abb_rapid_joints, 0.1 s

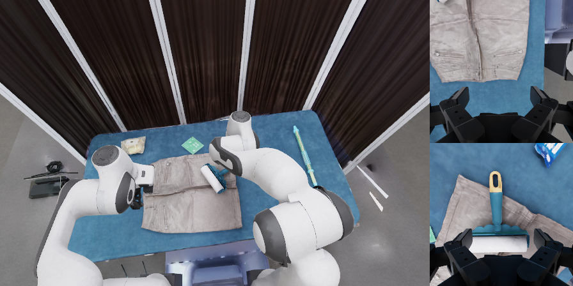R joints 7 12 7 -124 6 133 23, 534 -107 161, -5 8 -100, -85 -52 0, 85. L joints 0 -40 1 -152 1 113 44, 338 252 313, 1 1 -100, -100 -2 -1, 85. Camera 45 -36 1181, 50 0 -87, -4 -100 -2
T_ROB_R: MoveAbsJ [6.7,11.5,6.5,-123.7,5.6,133.1,22.8], vmax, fine, tool0;
T_ROB_R: g_MoveTo 85.0;
T_ROB_L: MoveAbsJ [-0.4,-39.9,1.0,-152.3,0.9,113.0,43.9], vmax, fine, tool0;
T_ROB_L: g_MoveTo 85.0;

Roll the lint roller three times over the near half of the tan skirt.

Stop;
